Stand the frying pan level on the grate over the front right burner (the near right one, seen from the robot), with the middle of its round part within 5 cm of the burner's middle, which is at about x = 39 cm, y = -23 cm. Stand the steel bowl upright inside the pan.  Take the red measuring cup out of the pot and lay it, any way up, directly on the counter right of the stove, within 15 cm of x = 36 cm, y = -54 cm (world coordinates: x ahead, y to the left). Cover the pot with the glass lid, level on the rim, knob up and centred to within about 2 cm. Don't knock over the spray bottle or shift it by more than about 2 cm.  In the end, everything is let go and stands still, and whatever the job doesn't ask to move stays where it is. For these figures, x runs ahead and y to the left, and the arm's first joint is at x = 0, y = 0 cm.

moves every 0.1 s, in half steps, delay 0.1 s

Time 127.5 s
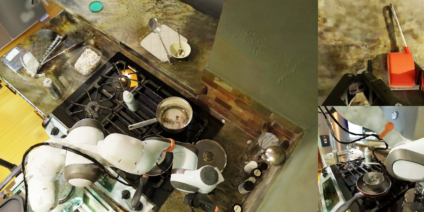C563 R542821298500600500405499531058e439697309

hold
R504468509
R508440520
R515400537500504500500
R518370549
R525364571496508498500
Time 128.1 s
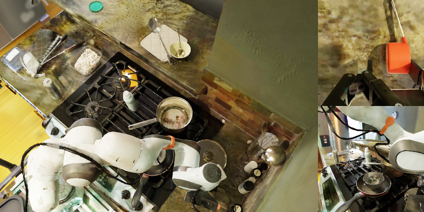C563 R544813302499600502405498531058e437695309

R531372585496508498500
R533412589494510499500
R534452587493510501500
R538482580493512501500
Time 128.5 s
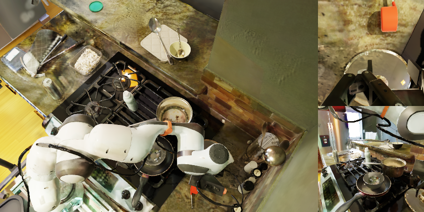C563 R548794316500600504406499534058e434692311

R534502556493510501500
R538512549493510501506
R536514543493510501506
R536512543493510501505
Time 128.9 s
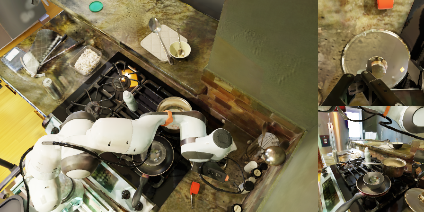C563 R551791326500600503407499537062e435695314

R534510544494508499500
R530510538494508499500
R527510531496506500500
R524508523496504500500
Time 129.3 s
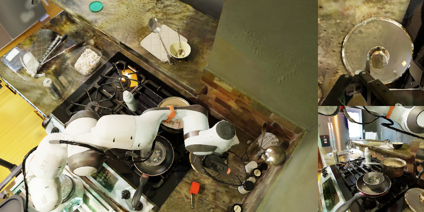C563 R554792333500600502408499540064e438698317

R521508520496504500500
R520508517496504500500
R520508519496504500500
R519510521
